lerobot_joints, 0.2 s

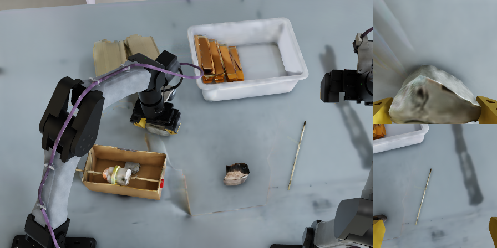R joints -12 78 97 -82 -6 -10, 281 -353 303, 47 1 -88, -1 -100 -1, 93. L joints -31 124 95 -61 5 -17, 345 82 30, -4 -8 -100, -25 -97 9, 71. Camera -271 -20 1053, 52 2 -85, 4 -100 0
{"right_j1.pos": -12.1, "right_j2.pos": 77.6, "right_j3.pos": 97.4, "right_j4.pos": -82.1, "right_j5.pos": -6.2, "right_j6.pos": -10.4, "right_grip.pos": 100, "left_j1.pos": -31.4, "left_j2.pos": 124.0, "left_j3.pos": 95.1, "left_j4.pos": -60.6, "left_j5.pos": 5.0, "left_j6.pos": -17.1, "left_grip.pos": 76}

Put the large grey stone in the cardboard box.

{"right_j1.pos": -12.1, "right_j2.pos": 77.6, "right_j3.pos": 97.4, "right_j4.pos": -82.1, "right_j5.pos": -6.2, "right_j6.pos": -10.4, "right_grip.pos": 100, "left_j1.pos": -31.0, "left_j2.pos": 123.8, "left_j3.pos": 96.4, "left_j4.pos": -61.6, "left_j5.pos": 5.2, "left_j6.pos": -16.1, "left_grip.pos": 33}
